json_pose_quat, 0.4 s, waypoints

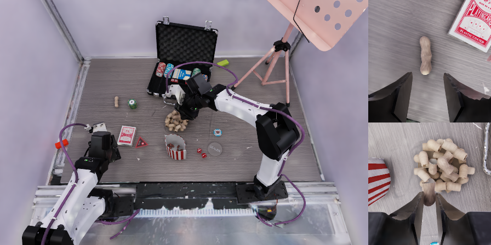R 331 -23 114, 20 62 -76, 94 -34 -3, 18. L 212 297 62, 63 16 -76, 23 -97 -1, 44. Camera -154 18 955, 47 -4 -88, -10 -99 0
{"right": {"position": [0.331, -0.023, 0.114], "rotation": [0.209, -0.771, -0.534, -0.277], "gripper": 0.018}, "left": {"position": [0.212, 0.297, 0.062], "rotation": [0.046, -0.932, -0.105, -0.344], "gripper": 0.044}}

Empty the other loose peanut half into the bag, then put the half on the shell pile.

{"right": {"position": [0.360, -0.022, 0.089], "rotation": [0.192, -0.794, -0.495, -0.298], "gripper": 0.015}, "left": {"position": [0.212, 0.297, 0.063], "rotation": [0.045, -0.931, -0.106, -0.345]}}
